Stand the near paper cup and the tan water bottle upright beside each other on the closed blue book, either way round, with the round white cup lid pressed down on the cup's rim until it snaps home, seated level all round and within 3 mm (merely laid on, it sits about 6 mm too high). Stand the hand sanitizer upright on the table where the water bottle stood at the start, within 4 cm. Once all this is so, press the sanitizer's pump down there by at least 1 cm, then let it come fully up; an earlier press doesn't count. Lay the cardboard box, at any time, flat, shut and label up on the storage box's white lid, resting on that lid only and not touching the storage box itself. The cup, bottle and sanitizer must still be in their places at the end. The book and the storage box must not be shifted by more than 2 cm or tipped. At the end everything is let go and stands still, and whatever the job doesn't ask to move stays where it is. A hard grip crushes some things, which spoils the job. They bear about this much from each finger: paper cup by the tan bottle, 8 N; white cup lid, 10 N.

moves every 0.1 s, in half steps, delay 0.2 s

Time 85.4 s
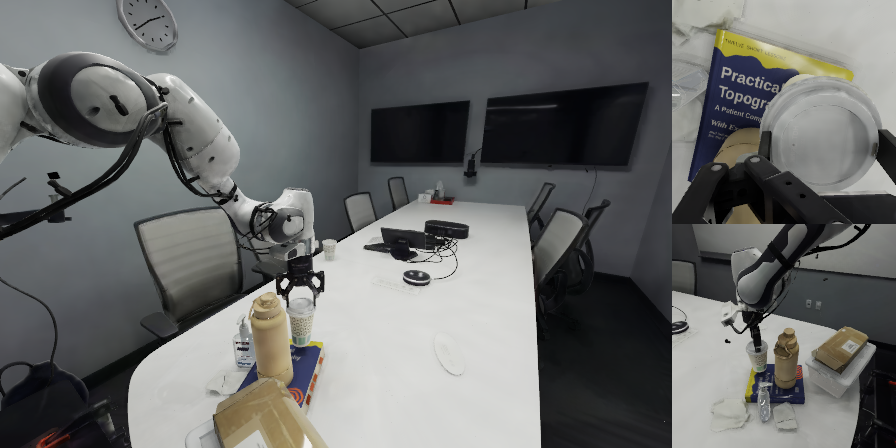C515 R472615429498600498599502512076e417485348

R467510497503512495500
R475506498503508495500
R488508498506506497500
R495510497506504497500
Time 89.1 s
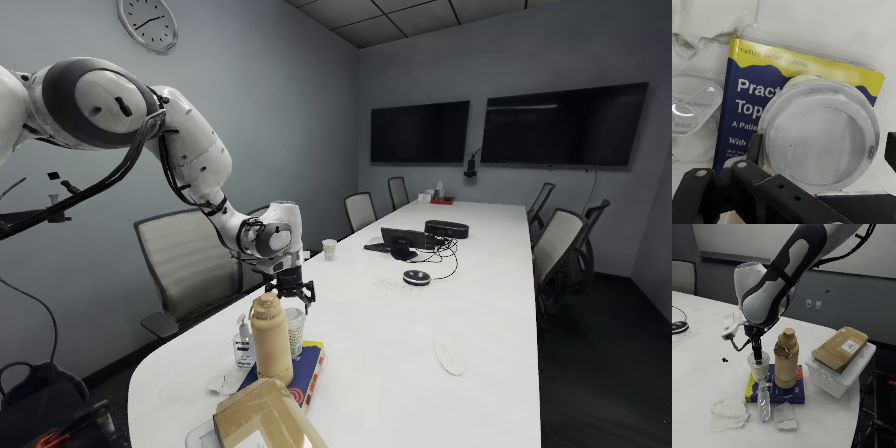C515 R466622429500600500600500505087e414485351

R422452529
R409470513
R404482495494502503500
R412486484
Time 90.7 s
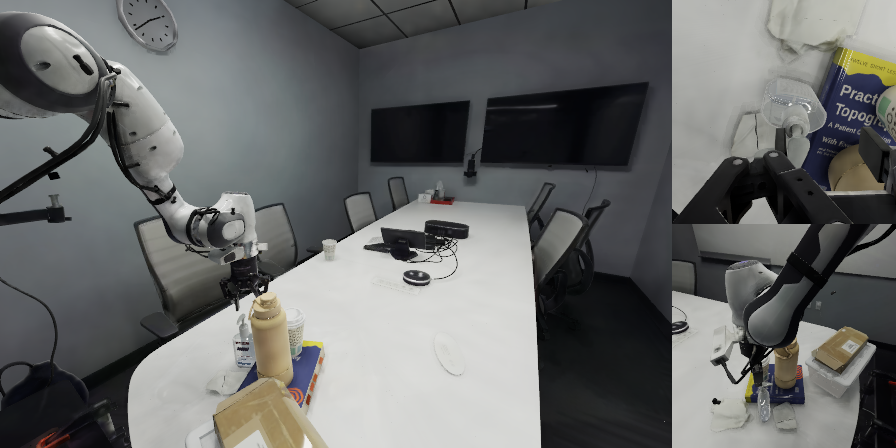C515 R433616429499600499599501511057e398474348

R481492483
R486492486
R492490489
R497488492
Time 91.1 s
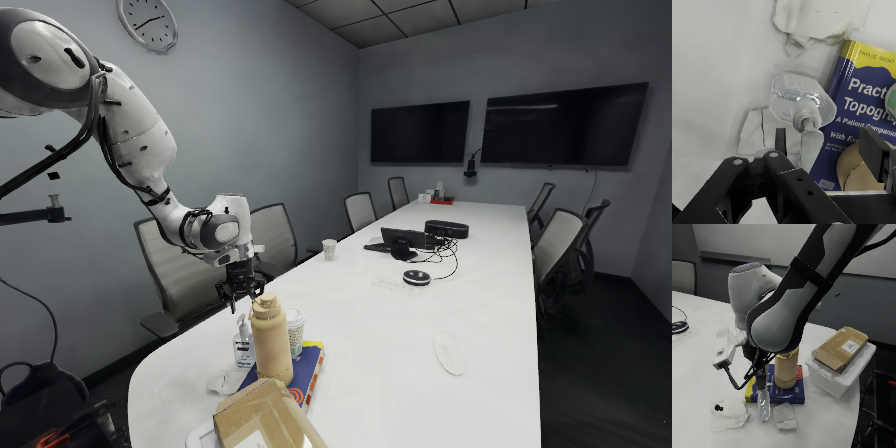C515 R430617427500600499599500510057e395473348

R497488494
R497488496
R495488497
R496492499
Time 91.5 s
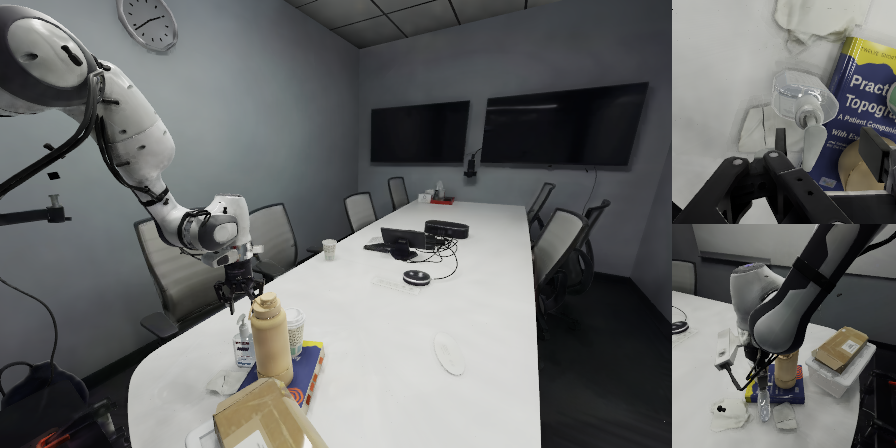C515 R430617426500600499599500510057e395473348

R498496498
hold
hold
hold
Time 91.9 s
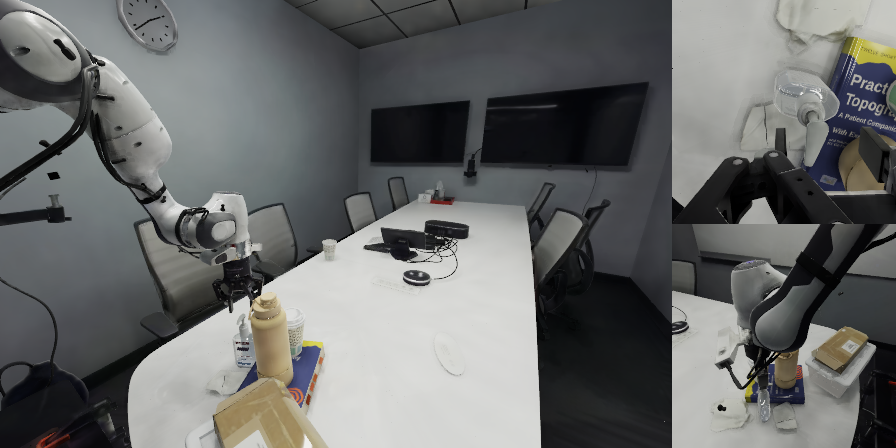C515 R429615426500600500599500510057e394472347

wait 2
R500526502
R500552502
R501576504
R501592506
R501588508
R502576512
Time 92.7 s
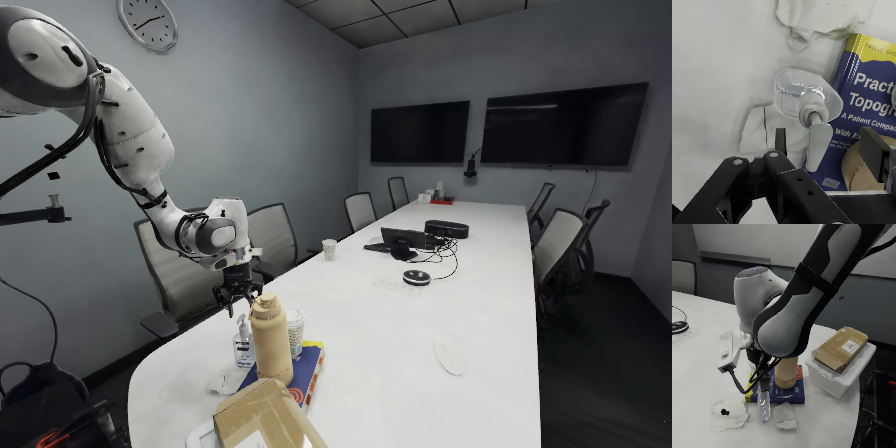C515 R429620425500600499600500510057e395474349

R503556516
R503540520e499532531
R503526522e498524523
R503516520
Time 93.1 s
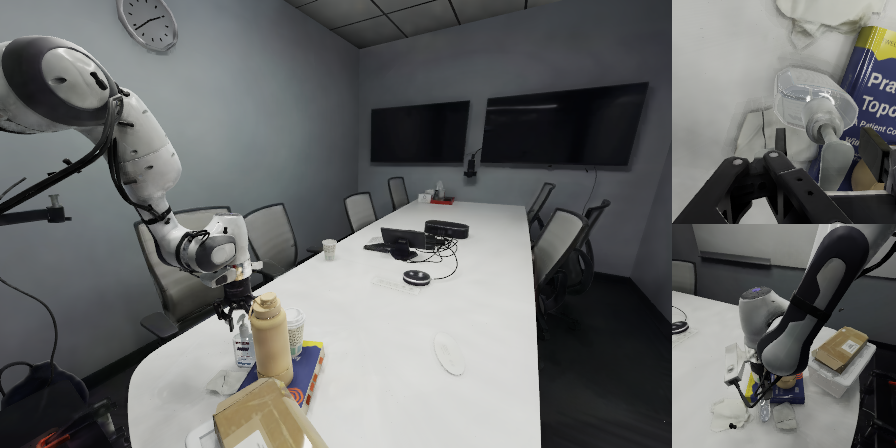C515 R429630424500600499600500510057e396479354

R503512518502498500460
R505512515502498500460
R504512514500498500460
R504514512500498500466
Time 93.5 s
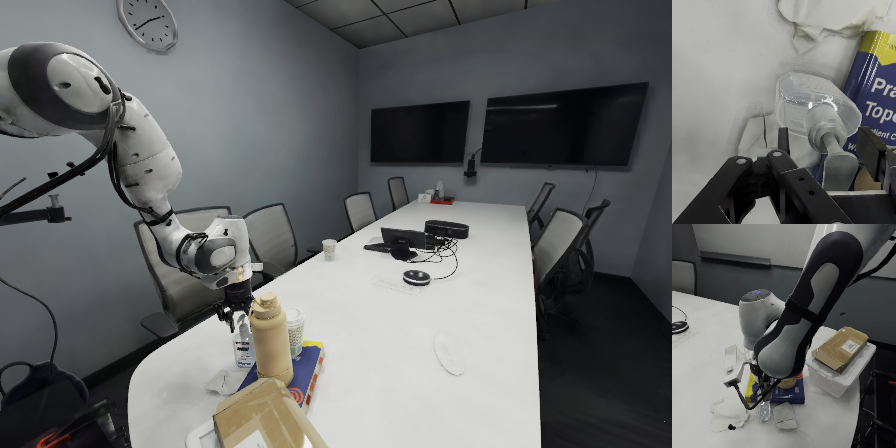C515 R429631424500600500600500510048e395480355

R504512512500500500476
R504512510500500500482
R503512506500500500482
R501512504498500500482
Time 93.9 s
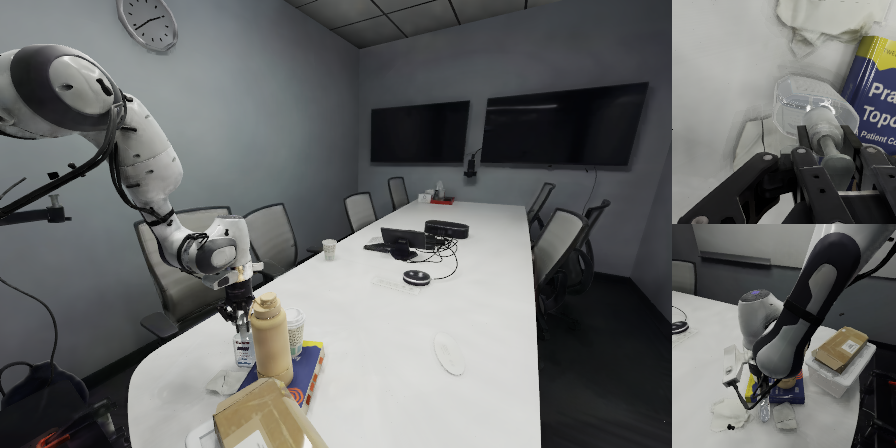C515 R429631426500600500599500510027e395480355

R500510500
R500510498
R499510496
R499510496
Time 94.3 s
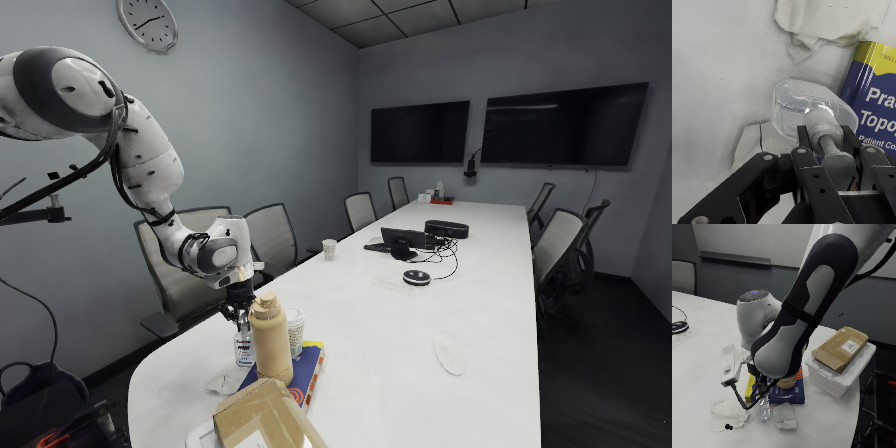C515 R430631427500600501599500510026e395480355

R493464497
R488418500
R486374504
R483334507
R486360498
R492356499
R498358500
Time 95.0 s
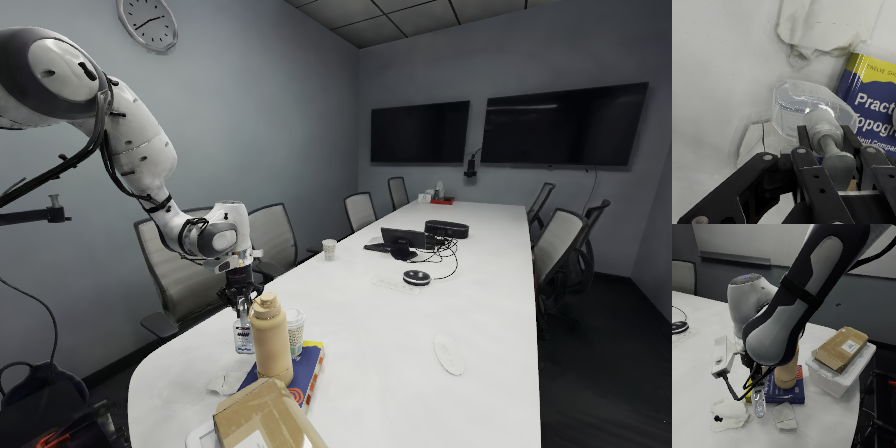C515 R429619431500600501599500512027e393476352

R516350510496504499490
R531342517496504499490
R557346517496504499490
R578354516495504497490
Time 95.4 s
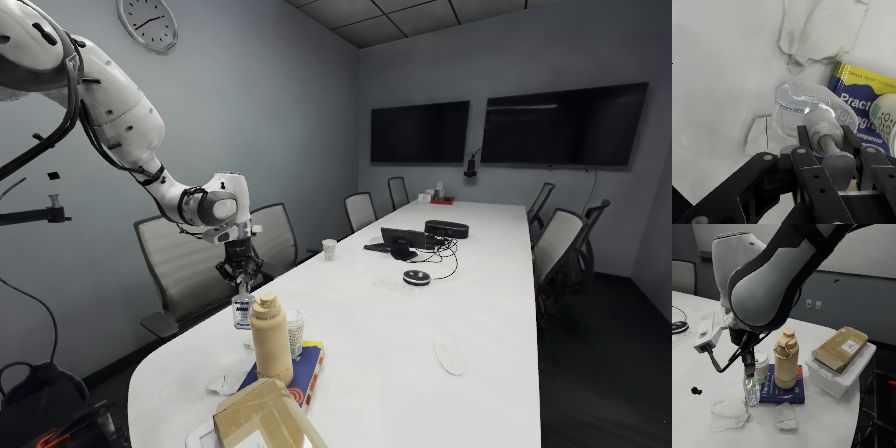C515 R430598436499600502599501513027e391469343

R599372510493502497490
R614386506494500499490
R616416489494498499490
R614442480494498499490
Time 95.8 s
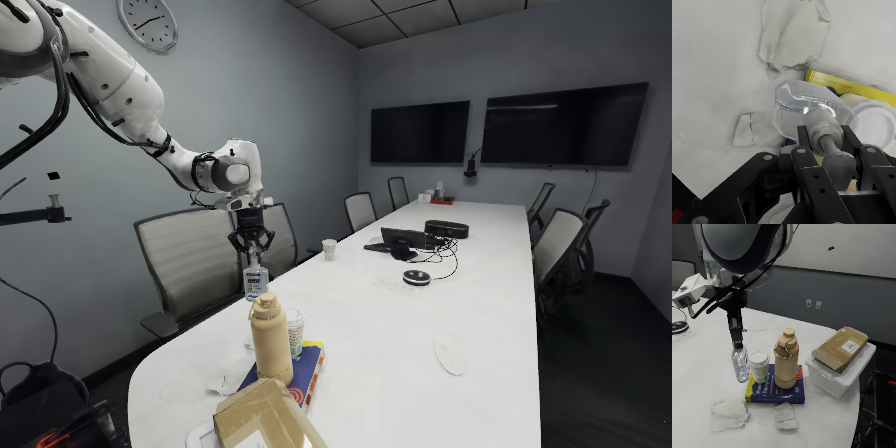C515 R440581441500600502599500511027e392467340

R605464471494498499490
R573478474494498501490
R568486469
R569490461
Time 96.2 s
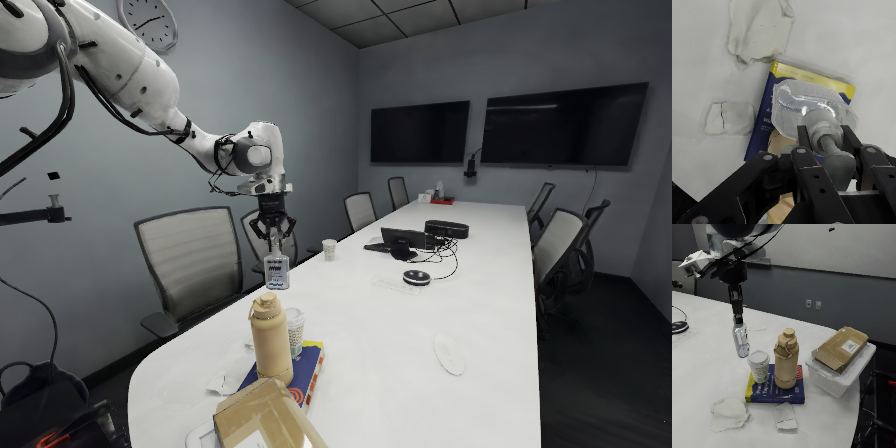C515 R456572439501600502599499513027e396468340

R579490453496498503490
R562488458
R563490453
R565494451
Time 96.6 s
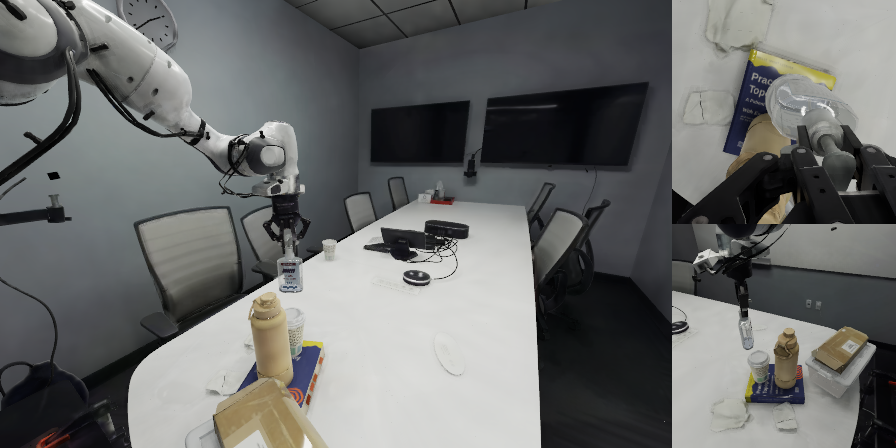C515 R468573435501600501599499515027e400470341

R574496445496498503490
R557494454
R557504450
R554514447
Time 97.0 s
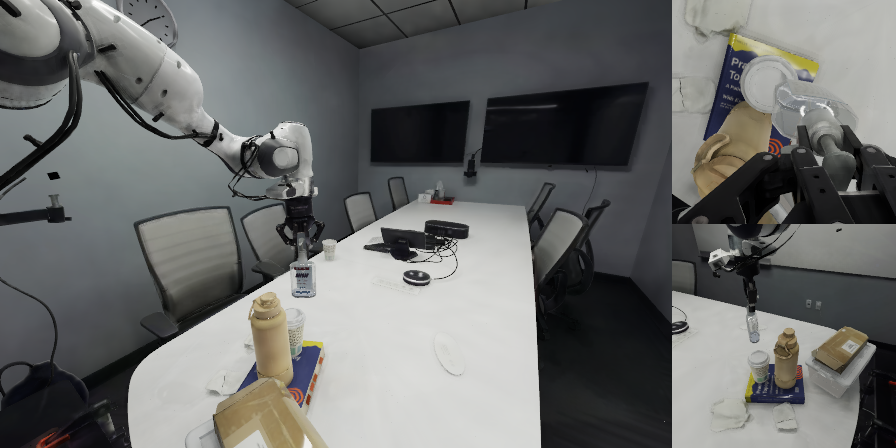C515 R477574429501600501599498516027e403471341

R560522442499500504490
R549516452
R549524450500500502490
R548530448
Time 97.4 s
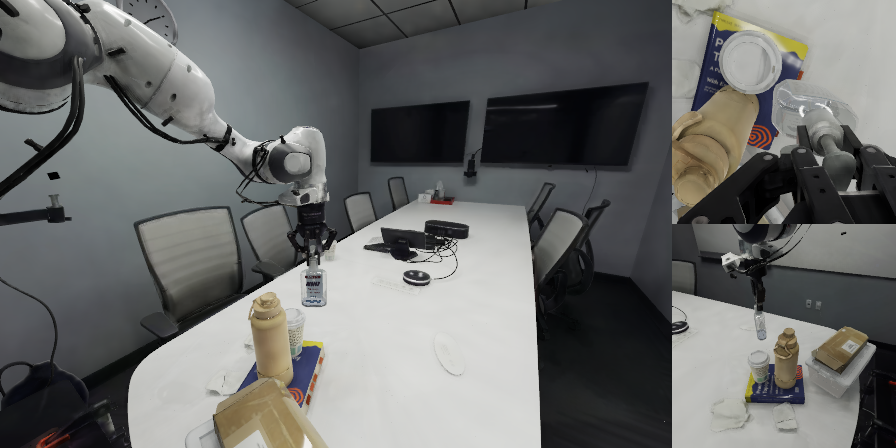C515 R485578423500600499599500517026e406472341

R549540441502498500490
R537532452
R536534446
R537536443502498500490
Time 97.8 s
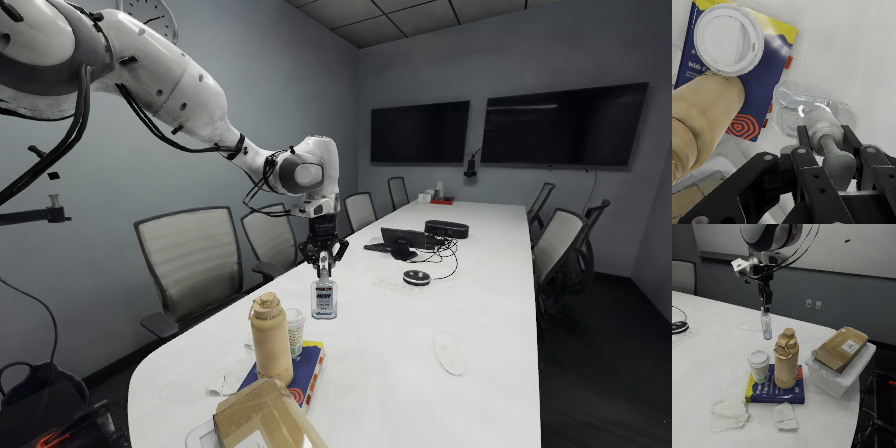C515 R492584416500600499598500518026e410474341

R542542434
R532530444
R532536444
R532540444502500500490
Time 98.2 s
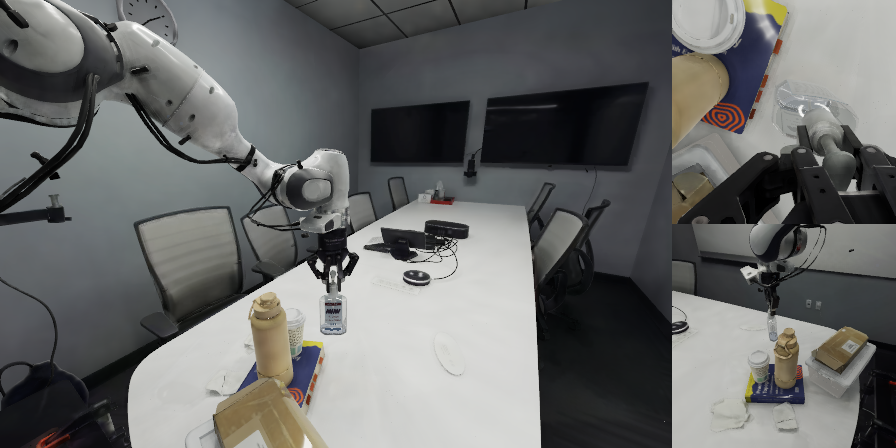C515 R499592408500600499598500520026e413476341

R535548440502498500490
R526538449
R523544452
R521550452
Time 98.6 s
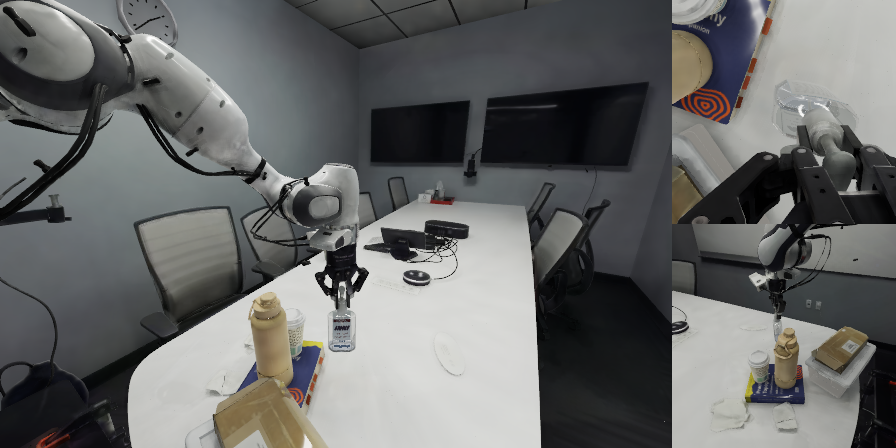C515 R504599402500600499598500521026e417479342

R522558450502500502490
R516544459
R514550459
R512554462502498502490
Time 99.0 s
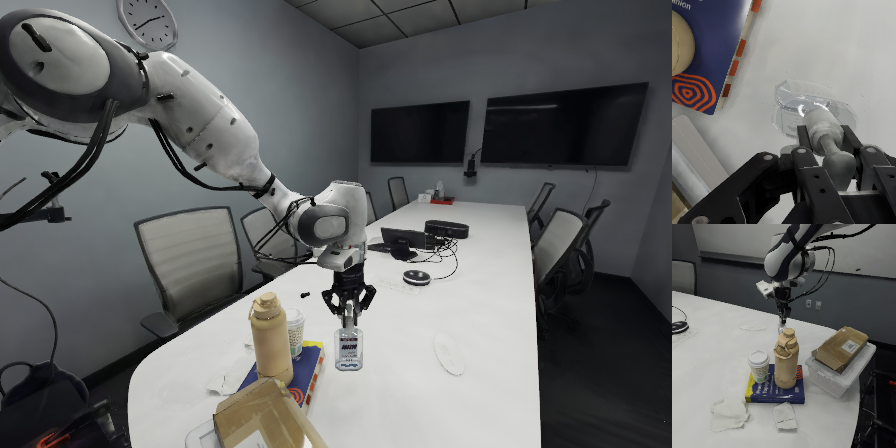C515 R508608396500600499598500521026e420482343

R512562460
R509548466
R508546472
R505540479
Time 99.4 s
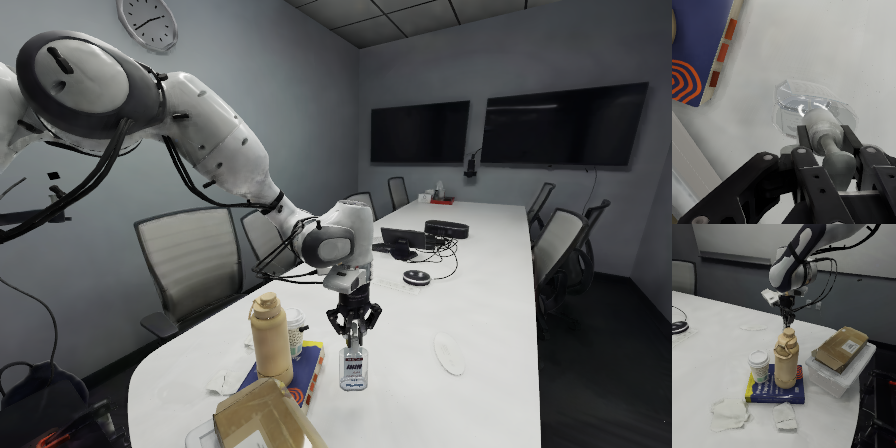C515 R511618391500600498597500523026e424486343

R504534485
R502530488
R503514491
R503510495
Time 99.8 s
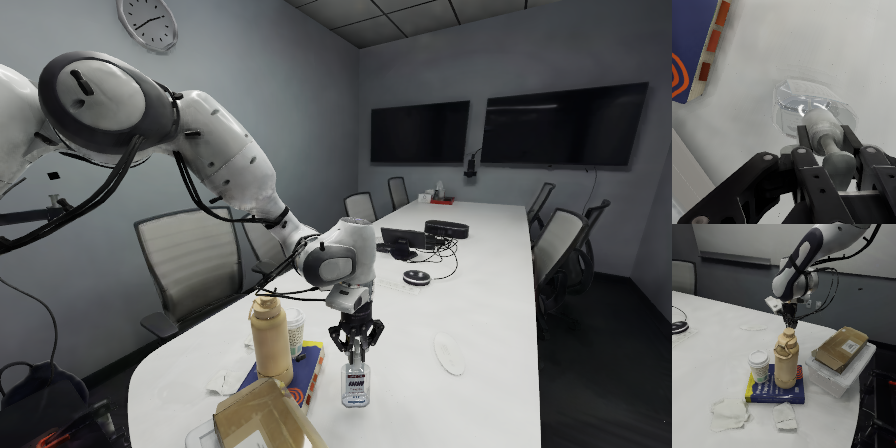C515 R512626387500600498597500523026e427490344

R502506500
R502506502
R504508501
R504508499
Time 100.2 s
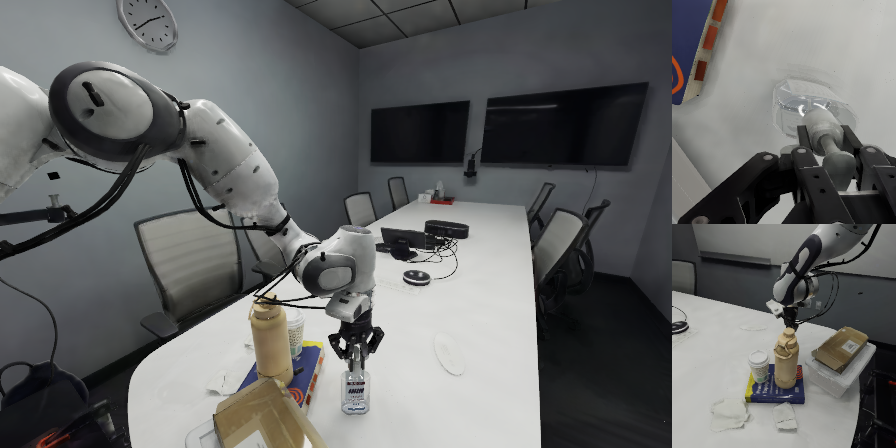C515 R511630387500600498597500523026e428493345

R504508499
R504512499
R504510499
R504510499
R504510499
R504510499
R504510499
R502510500
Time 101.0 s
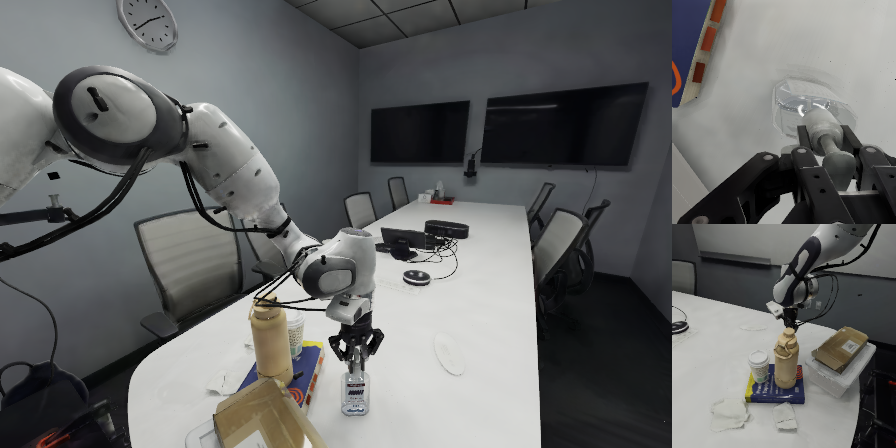C515 R512631387500600498597500523026e429493345

R502510500
R502510500
R502510500
R502510500
R502510500
R502510500
R502510500
R502510500502500500520
R502510498502500500520
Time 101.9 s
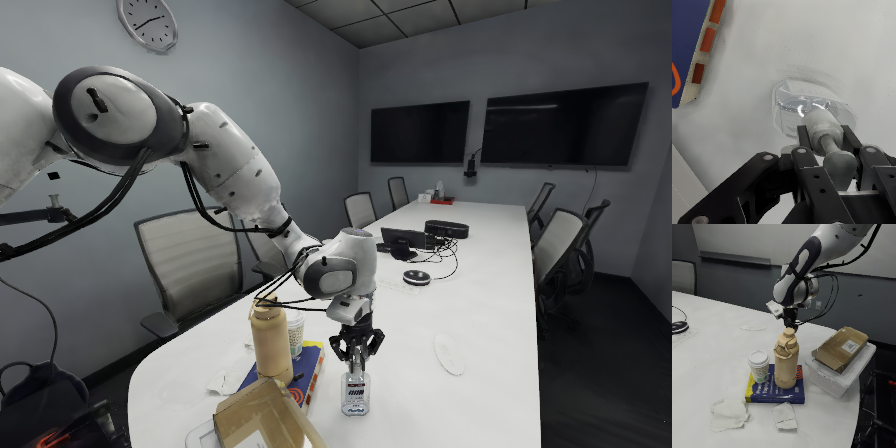C515 R512631387500600499597501523026e429493345

R502510498502500500519
R502504498502502500511
R502492500
R500484502
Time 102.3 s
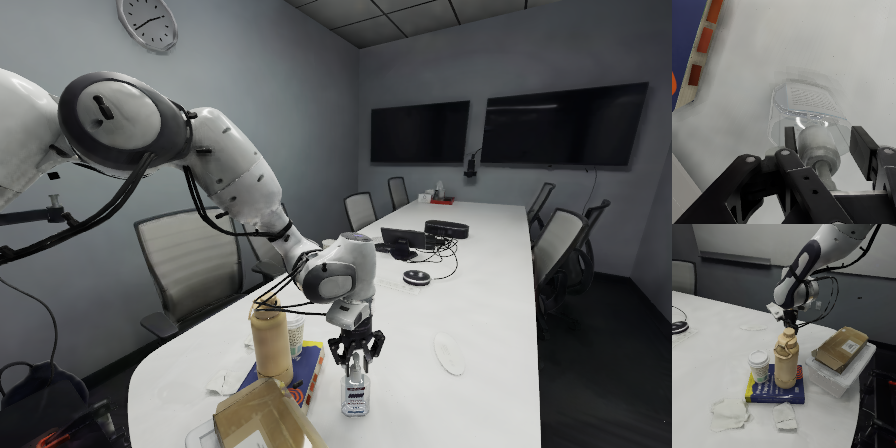C515 R512634387500600499597500523045e430495345

R498482502
R494486501
R491488497
R491490495
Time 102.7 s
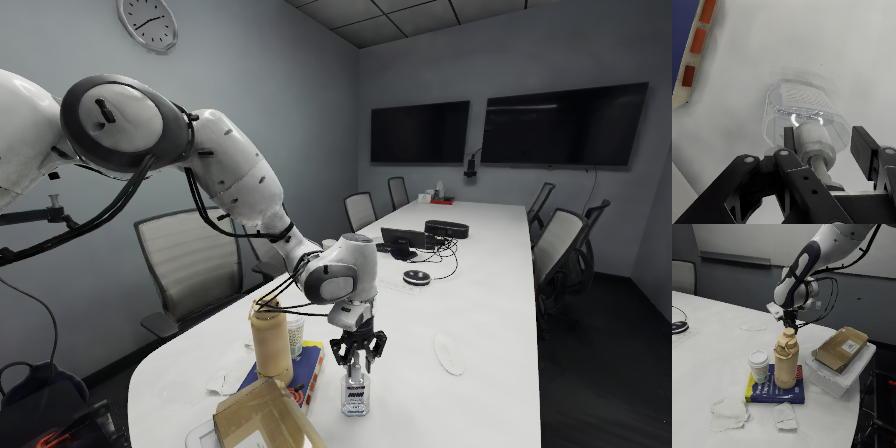C515 R513634387501600500597499522046e431495345

R489494494
R489496494
R489462494
R491426495
